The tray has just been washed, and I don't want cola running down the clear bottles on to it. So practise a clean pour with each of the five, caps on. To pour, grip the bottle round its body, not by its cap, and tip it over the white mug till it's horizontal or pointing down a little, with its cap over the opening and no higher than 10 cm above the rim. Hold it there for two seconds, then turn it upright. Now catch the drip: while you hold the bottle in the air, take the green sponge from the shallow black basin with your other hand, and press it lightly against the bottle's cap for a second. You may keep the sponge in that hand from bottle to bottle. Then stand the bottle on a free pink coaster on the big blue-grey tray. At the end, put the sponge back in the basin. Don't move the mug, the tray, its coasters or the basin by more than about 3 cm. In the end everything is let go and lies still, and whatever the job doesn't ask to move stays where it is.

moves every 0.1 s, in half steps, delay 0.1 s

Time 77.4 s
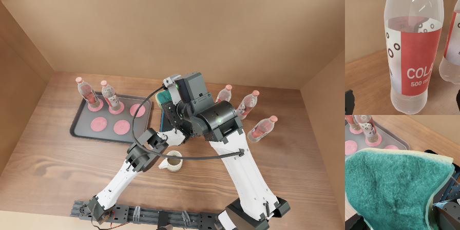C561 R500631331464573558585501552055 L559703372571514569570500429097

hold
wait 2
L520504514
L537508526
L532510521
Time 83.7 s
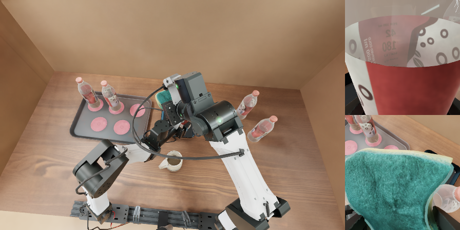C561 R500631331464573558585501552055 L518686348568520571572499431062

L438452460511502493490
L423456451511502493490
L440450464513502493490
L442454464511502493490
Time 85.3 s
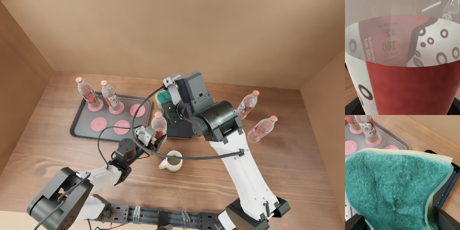C561 R500631331464573558585501552055 L490687331567518572573498432062

L480472484510502495490
L487470487512502495490
L491470489510504495490
L493472491510504497490
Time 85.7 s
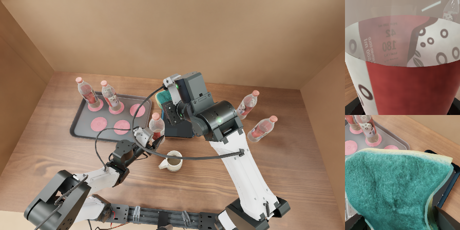C561 R500631331464573558585501552055 L488687330567517572573498432062

L493472493510502497490
L495474492510502497490
L495476492508502497490
L495480494506502497490
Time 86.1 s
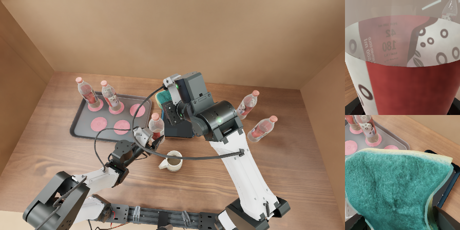C561 R500631331464573558585501552054 L488685329568515572573499432062

L498488496
hold
hold
hold
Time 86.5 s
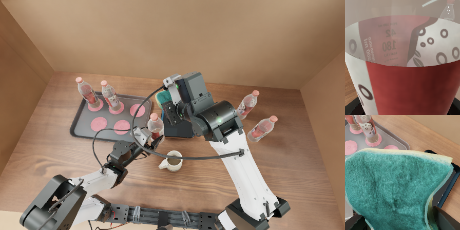C561 R500631331464573558585501552054 L488683329568513572572500431062

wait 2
L500500500518502518490
L500500500536504537490
L498500500563508564490
L498500500581512584490
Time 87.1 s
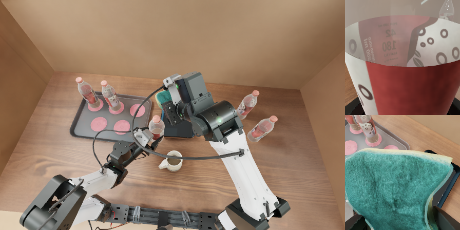C561 R500631331464573558585501552054 L487683329568514572569519430062

L500498502597514601490
L500496502605516608490
L500496502608516612490
L500496502608516612490
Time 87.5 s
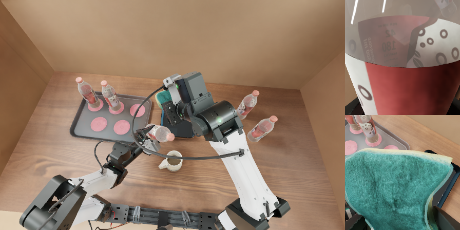C561 R500631331464573558585501552054 L487683329568513572538577450062

L500496502596514599490
L502498502583512588490
L502498502563510568490
L502496502549508551490
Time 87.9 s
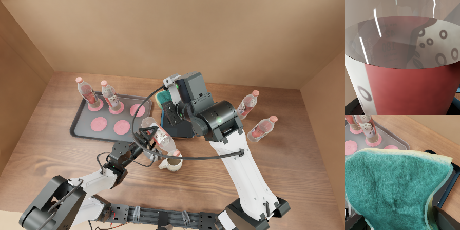C561 R500631331464573558585501552054 L487683329568514572493599487062

L502494502531504531490
L502494504518502516490
L502494502509502507490
L502494502
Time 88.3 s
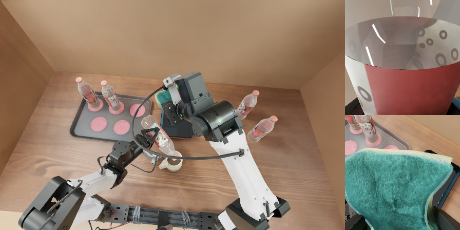C561 R500631331464573558585501552054 L487682329568514572480598500062

L502494502
L502494502
L502496504
L502494504
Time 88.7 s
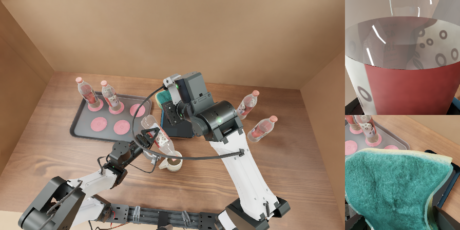C561 R500631331464573558585501552054 L487682329568514572479598501062

L502494504
L502494504
L502494504
L502494504
L502494504
L502494504
L502496502
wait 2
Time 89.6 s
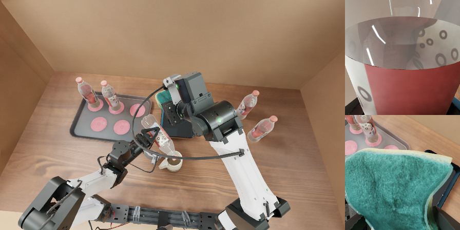C561 R500631331464573558585501552054 L487682329568513572480598501062

hold
R496502500
R494504499498498498490
R487510495496498498490
R483514496496496496490
R477518494494494497490
R473522491491494495490
R469524493491492495490 L498500502491496489490
R467524495491492495490 L498500502479496476490
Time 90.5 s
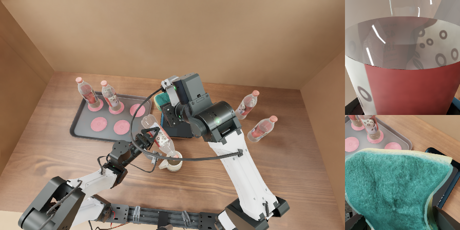C561 R498633329464575555584501554054 L487682329568513572481598500062

R469524495493494495490 L498502502453492450490
R469522495493492495490 L498502500433488430490
R469522493493492495490 L500502500415486410490
R469524495493494495490 L500502500403484397490
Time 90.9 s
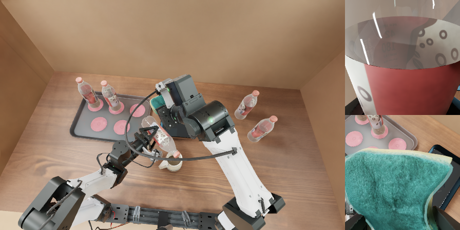C561 R495635328464578552583501556054 L487682329568513572509596474062

R467524495493492495490 L498504500394482390490
R469524493493492495490 L498504502392482386490
R469524495493494495490 L498506502397484392490
R469522495493494495490 L498506500401484399490
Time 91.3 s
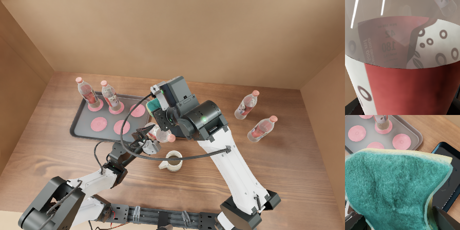C561 R492638326464579549581501559054 L487682329568512572556554437062

R471520495493494495490 L498510500420488420490
R476518496493494495490 L498510500435490436490
R480524498496496496490 L498510500460492460490
R484528500 L498510500476496478490
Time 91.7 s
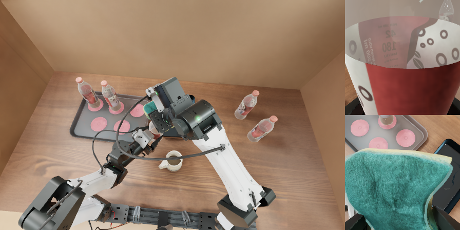C561 R490640325464581546579501561054 L487682329569512572572507430062

R486532499 L498510500489498491490
R491532493496498496490 L498510500494498497490
R493522493 L498510500
R497522488 L498510500
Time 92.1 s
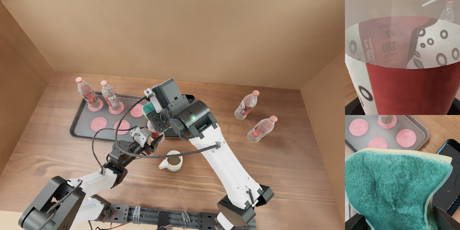C561 R488643327464581546579501561054 L488682329569513572572500431062

R497526486 L498508498
R497528488 L498506498
R497524488496498496490 L498504498
R497522488493498495490
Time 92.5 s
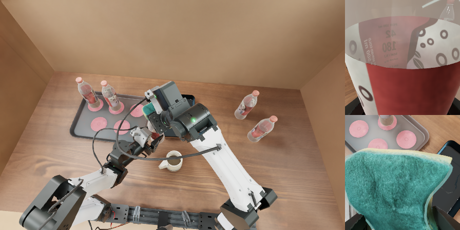C561 R489644327463580547579501561054 L488683329569514572572499431062

R497522488493498495490
R495520490495498494490
R495520490493498495490
R497520490493498495490
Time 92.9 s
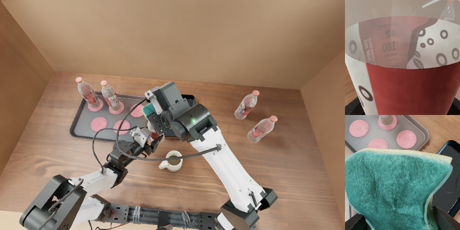C561 R488644326463580547579501561054 L487683329568513572573499431062

R497518492496498496490
R497516494
R498514496
R498506498 L502492502
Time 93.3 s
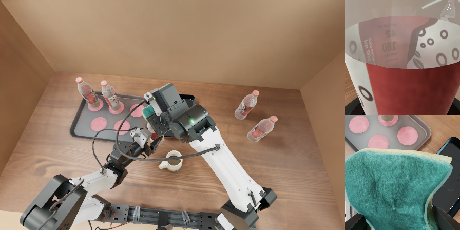C561 R488646326464582545579501562054 L487684329568515572573499431062

R498504498 L502490502
R498504500 L502490502
L502490502
L502490502
L502490502
L502490502
L502490502
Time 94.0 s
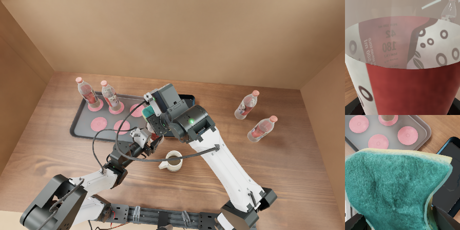C561 R488646325464582545579501562054 L487685329568515572573499432062

L500490502
L500490502
L502490502
L502490502
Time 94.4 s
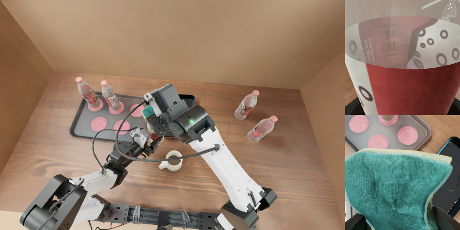C561 R488647325464582545579501562054 L487685329568515572573499432062

L500490502
L500490502
L502490502
L502490502
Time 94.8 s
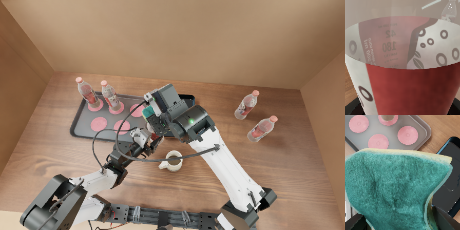C561 R488647325464582545579501562054 L487685329568515572573499432062

L502490502
R500486500 L479494510504498500490
R502470502498502498490 L456498519504494500490
R506470516500508500490 L446500520502494498490
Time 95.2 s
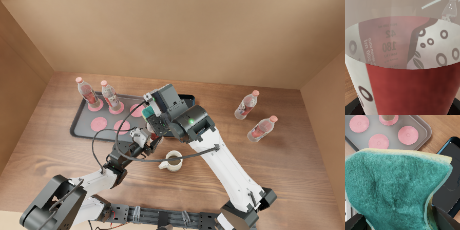C561 R488646324465583543578501562054 L484683330566513573574501433062

R508478535502514502490 L445512516498494498490
R519496546502522500490 L439526514494494499490
R529510553502528498490 L429536515492494499490
R538522558502532496490 L421542516490492499490
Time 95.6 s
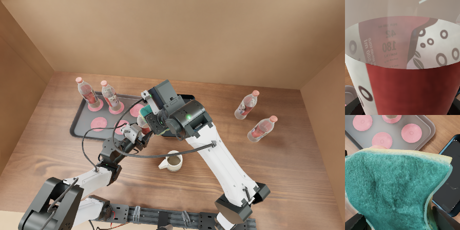C561 R486645325463583542579504561054 L473680336562509578578504438062

R542524558501530494490 L442548506486496499490
R546534562499532492490 L448560503480498500490
R536526557502530496490 L444572506478500500490
R534522557504532500490 L429576513478496498490
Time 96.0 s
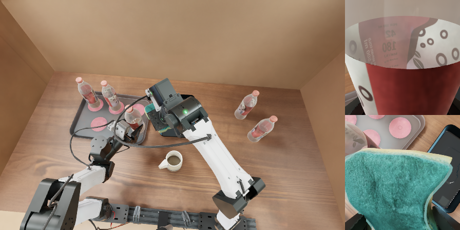C561 R490652331472586542585502552054 L461679340556505583582505444062

R531512549506528499490 L450570505478498498490
R535516549504528500490 L454568503478500498490
R535518553504528500490 L446566507480500498490
R538524558504530500490 L429572515479496496490
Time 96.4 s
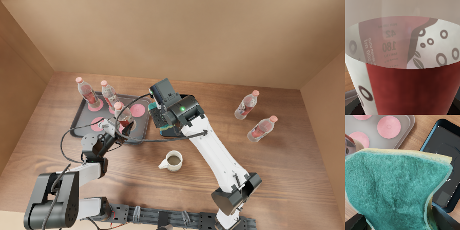C561 R492657336477587544590502544054 L449681344552506585585505448062

R533518551504526500490 L450568505479498496490
R533520549502526500490 L454568503479498494490
R535518551504528500490 L448568505479498494490
R538524556504532500490 L431572513479494494490
